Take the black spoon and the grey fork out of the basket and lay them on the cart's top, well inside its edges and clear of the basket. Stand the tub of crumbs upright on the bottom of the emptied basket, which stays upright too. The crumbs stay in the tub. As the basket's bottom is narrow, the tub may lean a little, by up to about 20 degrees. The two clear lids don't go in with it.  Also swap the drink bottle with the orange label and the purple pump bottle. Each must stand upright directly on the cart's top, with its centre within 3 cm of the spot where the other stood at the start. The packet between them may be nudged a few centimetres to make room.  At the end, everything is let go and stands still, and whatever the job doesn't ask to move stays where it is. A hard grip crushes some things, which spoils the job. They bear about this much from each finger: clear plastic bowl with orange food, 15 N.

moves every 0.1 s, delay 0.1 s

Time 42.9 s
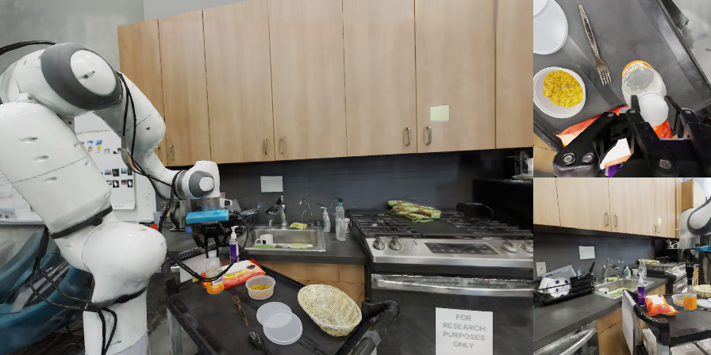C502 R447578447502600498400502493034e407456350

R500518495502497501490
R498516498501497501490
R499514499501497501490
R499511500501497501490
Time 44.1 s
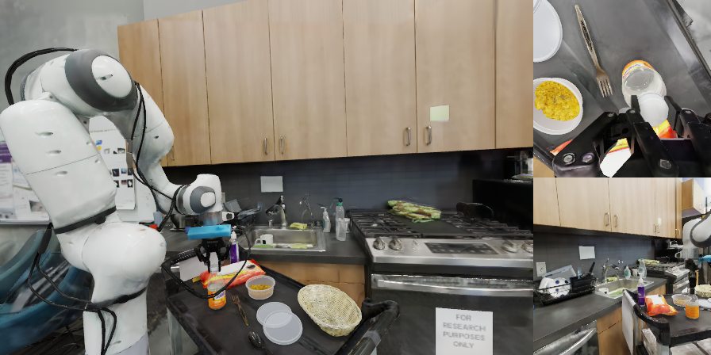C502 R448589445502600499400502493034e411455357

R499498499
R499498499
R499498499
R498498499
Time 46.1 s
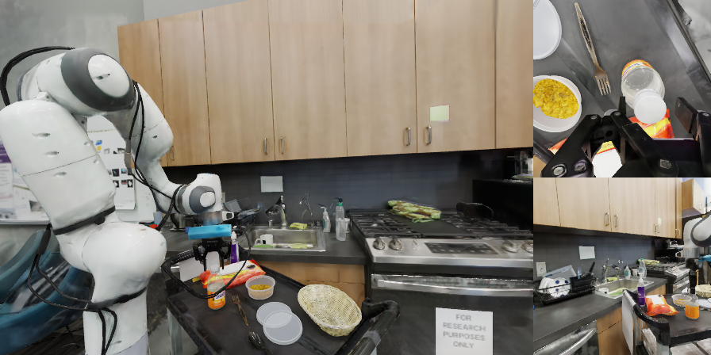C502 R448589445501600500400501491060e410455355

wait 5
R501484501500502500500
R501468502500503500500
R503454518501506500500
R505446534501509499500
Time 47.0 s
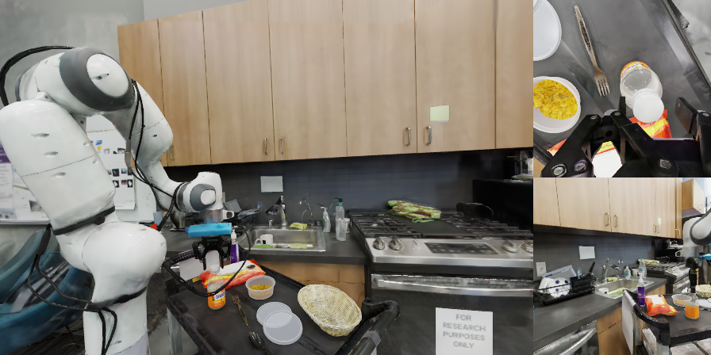C502 R448586445500600499400500491060e410455355

R505454545501510499500
R503467550501509500500
R502480551500509501500
R502492539499507501500
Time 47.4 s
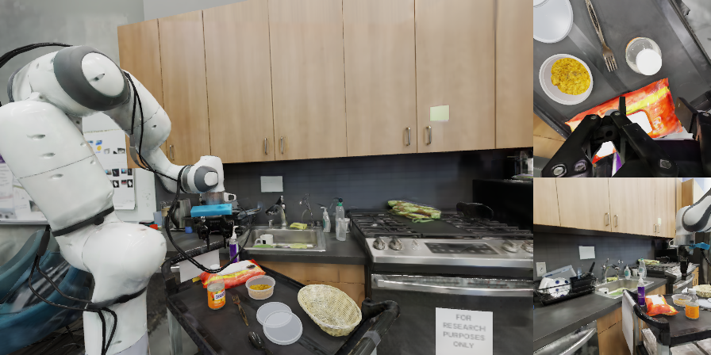C502 R449572456502600501400502497060e409455354

R502494541498507502500
R503493543498507502500
R504490549499508501500
R503491541499507501500
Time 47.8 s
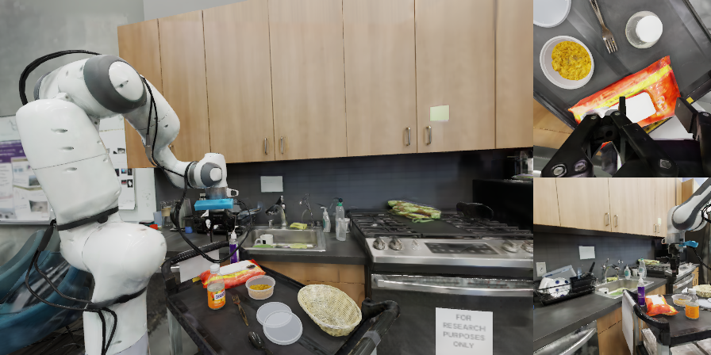C502 R450569467501600501400501502060e413454363

R504492542499507501500
R505491543498507500500
R506489548499507500500
R505492540499506500500
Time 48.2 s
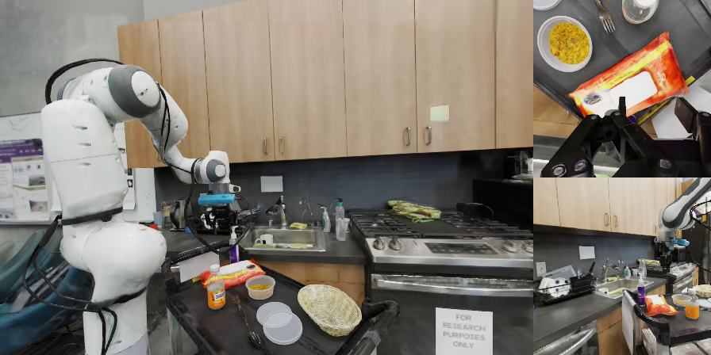C502 R450566477500600501400500507060e416455371

R506493542498506500500
R507495544498507500500
R507494550498507499500
R506496541499506499500
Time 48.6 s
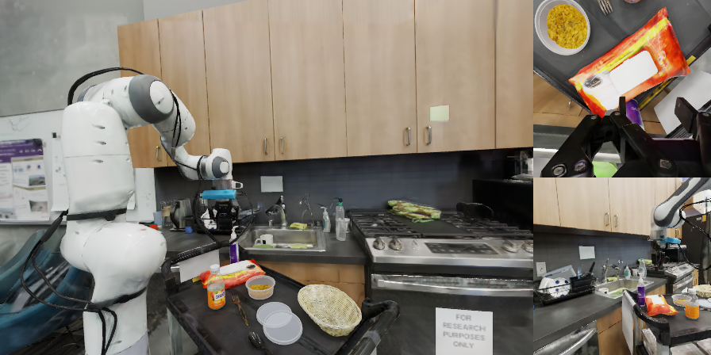C502 R451563489499600501401499512060e420456380

R505498543499506500500
R505499545499506500500
R505498549499507500500
R504499542498506499500
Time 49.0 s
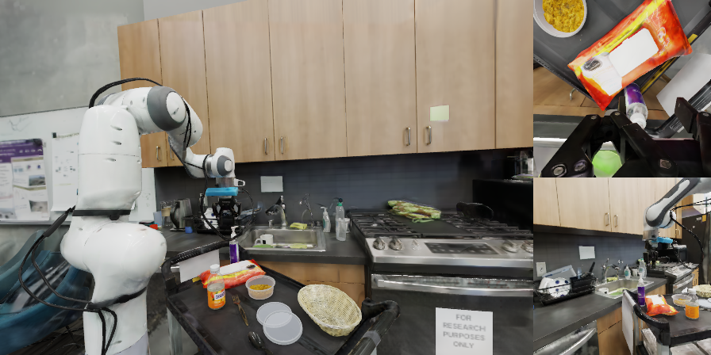C502 R453561501499600501401499516060e424459389

R504501539498506499500
R503502535499505499500
R503502532499505500500
R503502528499504500500
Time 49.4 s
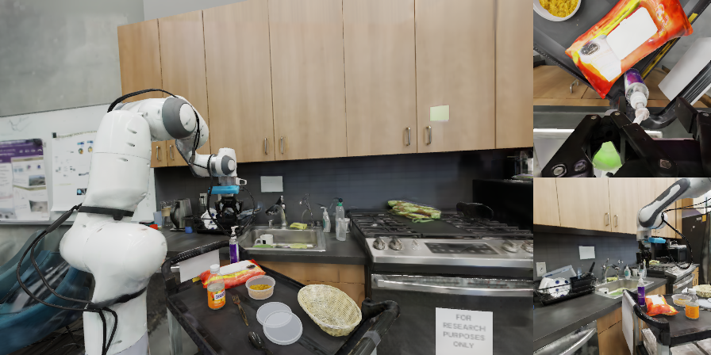C502 R453561511499600500402499520060e427462397

R503502524499504499500
R502502521499504499500
R501502518499503499500
R501501516499503499500
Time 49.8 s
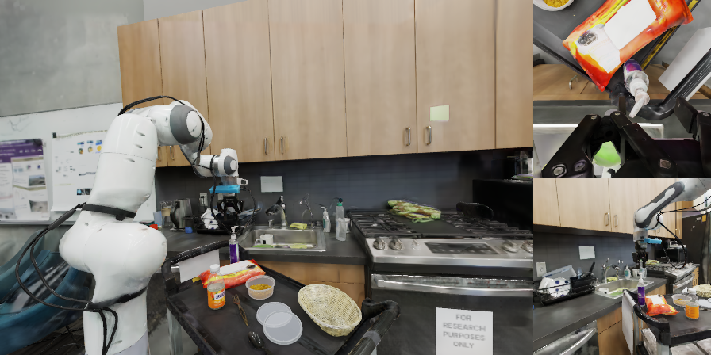C502 R454561516499600500402499522060e429465402

R501501516499503499500
R501501515499503499500
R501502513500503499500
R501502509
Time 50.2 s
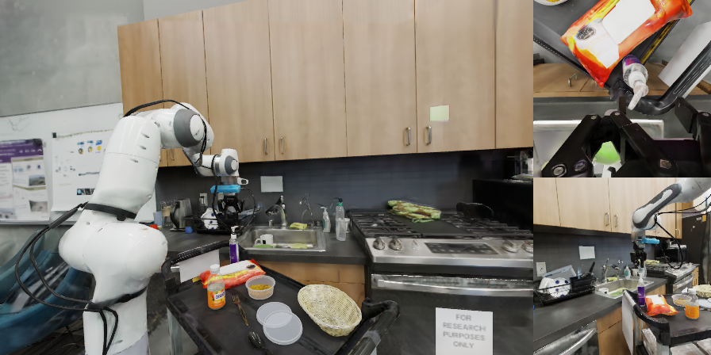C502 R454561519499600500403499522060e430467405

R501502506
R501501505
R501501505
R501501504
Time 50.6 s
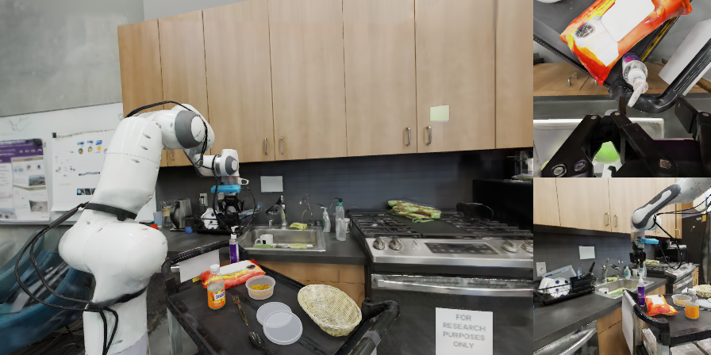C502 R454561520499600500403499523060e430467406

R500502504
R499502503
R499501502
hold
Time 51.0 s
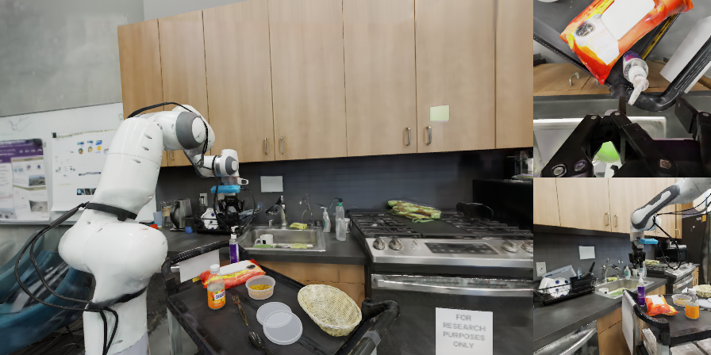C502 R454562521500600500403500525060e430468406

hold
hold
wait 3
R503509493499503500500
R505519486499507499500
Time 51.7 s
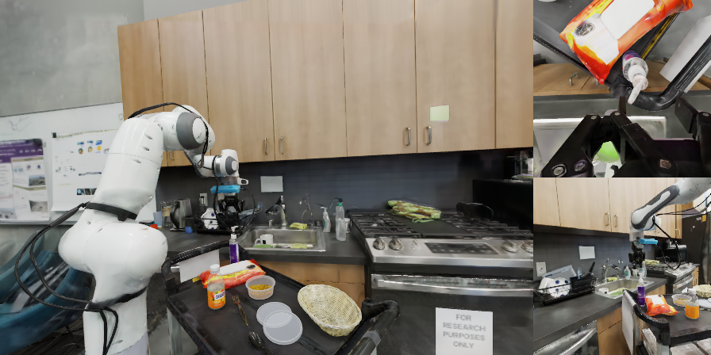C502 R454561522500600500403500525060e431468407

R505531486499506499500
R505541488500504499500
R504546493
R503547496
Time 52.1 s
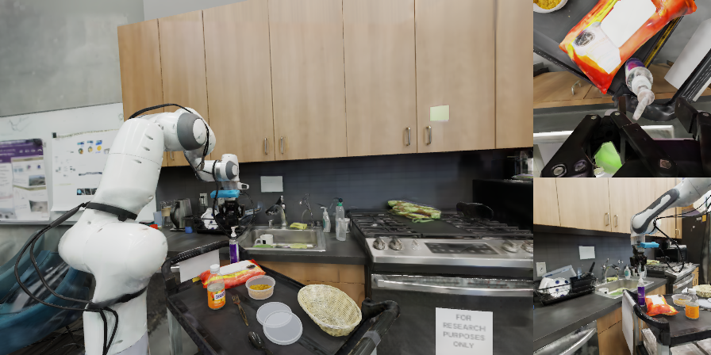C502 R455569519500600497404501530060e431469408

R503541496
R503534496
R503520497
R503510497
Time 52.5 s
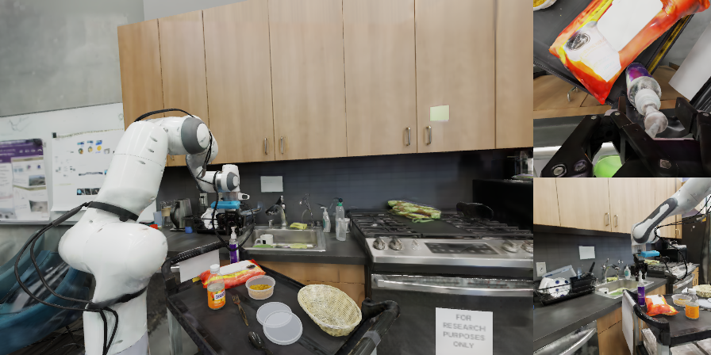C502 R455581518500600497405501530060e432471410

R503503498503501499500
R503501498503501499500
R503501498503501499460
R503501497502500499460
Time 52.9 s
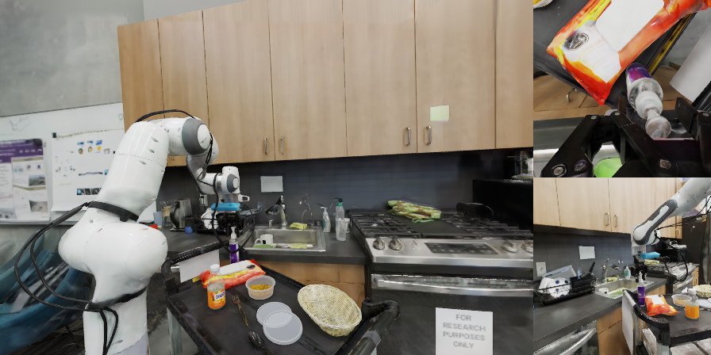C502 R455582518500600497405500530059e433471411

R502501496502500500460
R501499495501500500460
R501498496501500500464
R500497497500500500472
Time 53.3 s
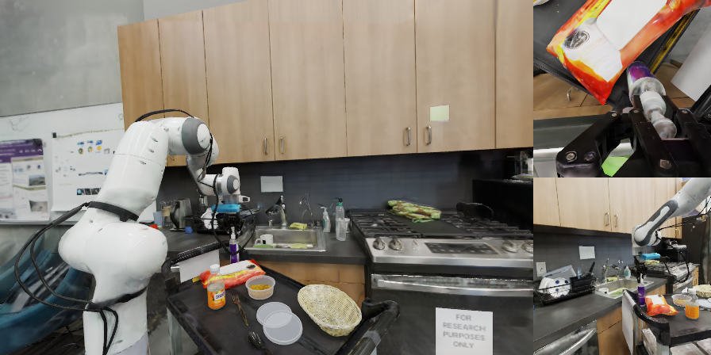C502 R456583518500600499405501531028e433471410

R500498498500500500472
R500498500500500500472
R500498501
R500498502
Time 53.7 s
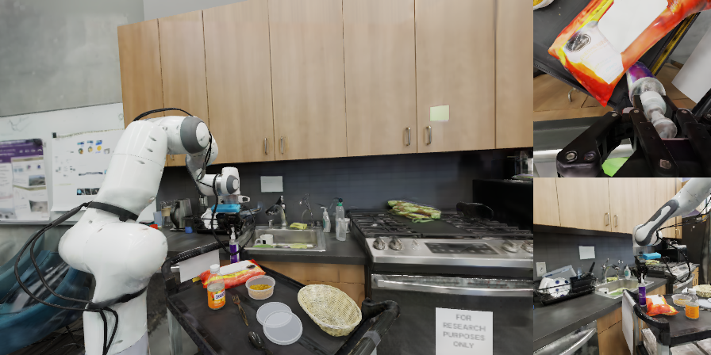C502 R456583517501600499405501531028e432470410

R500498502
R500498502
R502496497
R504494492
R507494486
R510496481
R512498477
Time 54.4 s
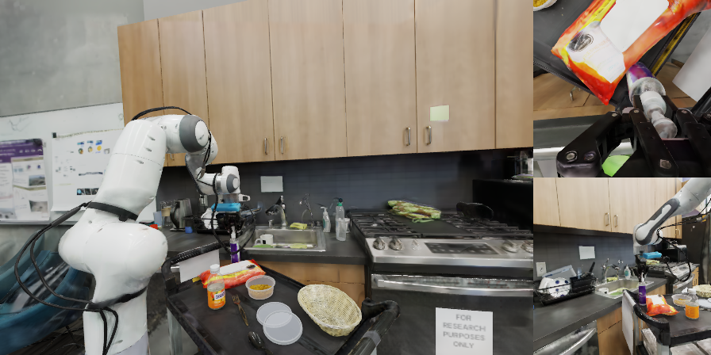C502 R457581516501600500405501531028e432469408

R513499474
R510500478
R506501483
R501485491
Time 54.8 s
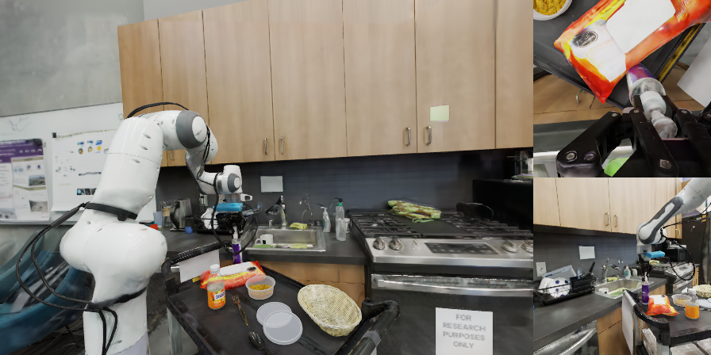C502 R460581512501600500405501531028e432467405

R497470497
R497447498
R497427499
R496440500
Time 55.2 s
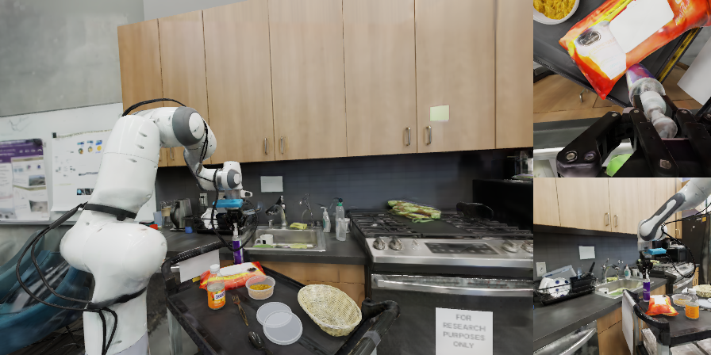C502 R460574511502600500405502532028e431465402

R496461501
R495486501499498503490
R495501502498498503490
R496505503498498503490
